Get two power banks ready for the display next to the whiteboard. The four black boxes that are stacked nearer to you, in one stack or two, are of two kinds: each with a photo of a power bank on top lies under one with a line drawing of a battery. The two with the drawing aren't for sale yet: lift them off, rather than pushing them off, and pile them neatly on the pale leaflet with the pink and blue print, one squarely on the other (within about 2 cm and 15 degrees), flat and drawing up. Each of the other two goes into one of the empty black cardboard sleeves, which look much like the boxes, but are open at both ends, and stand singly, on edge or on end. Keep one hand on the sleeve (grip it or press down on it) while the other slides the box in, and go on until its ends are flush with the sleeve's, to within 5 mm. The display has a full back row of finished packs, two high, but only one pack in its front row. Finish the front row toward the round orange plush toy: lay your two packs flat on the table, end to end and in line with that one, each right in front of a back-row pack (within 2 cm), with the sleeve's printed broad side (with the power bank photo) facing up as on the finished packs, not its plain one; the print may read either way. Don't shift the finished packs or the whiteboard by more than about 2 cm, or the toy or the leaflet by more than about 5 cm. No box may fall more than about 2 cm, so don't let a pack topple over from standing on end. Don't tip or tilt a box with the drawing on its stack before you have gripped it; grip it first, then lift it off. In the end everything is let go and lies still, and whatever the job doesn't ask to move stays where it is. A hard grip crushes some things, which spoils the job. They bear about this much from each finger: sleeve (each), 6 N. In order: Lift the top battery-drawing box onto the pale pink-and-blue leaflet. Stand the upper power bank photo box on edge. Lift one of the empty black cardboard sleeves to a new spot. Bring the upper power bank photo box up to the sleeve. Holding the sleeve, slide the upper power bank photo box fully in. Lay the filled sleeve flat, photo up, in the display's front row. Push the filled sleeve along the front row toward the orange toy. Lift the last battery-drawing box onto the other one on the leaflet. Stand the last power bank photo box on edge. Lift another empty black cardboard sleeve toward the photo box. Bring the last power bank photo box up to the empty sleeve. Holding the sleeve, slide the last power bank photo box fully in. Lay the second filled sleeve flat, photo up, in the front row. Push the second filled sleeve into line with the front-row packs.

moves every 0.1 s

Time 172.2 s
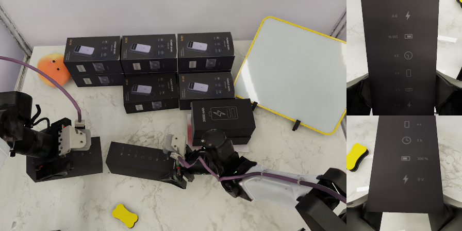C563 R485691310407536511512502599058 L425676313541590514520507402075

R502503497500497499490 L507504478493502497500
R502504497500497499490 L507504478493502497500
R502504497 L506504480494502497500
R502503498 L506502484495502498500
R501502499 L505500491497501498500
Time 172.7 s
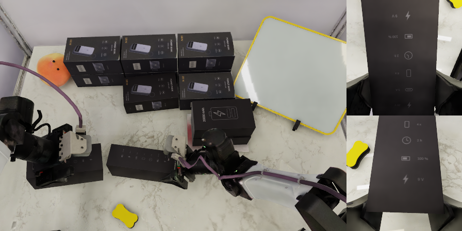C563 R486691310407537508510502600058 L426677308542590510519502402075

L504500496
L502500500
hold
hold
hold
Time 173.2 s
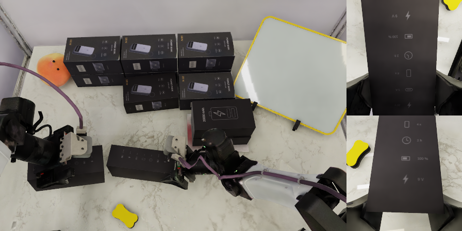C563 R486692310408537508509502600058 L427677307543590508519500402075

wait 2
L499498500499500501500
L499496499498500502500
L501493501498500503500
L503489505499500504500
L507489508501499503500
L510491510502498503500
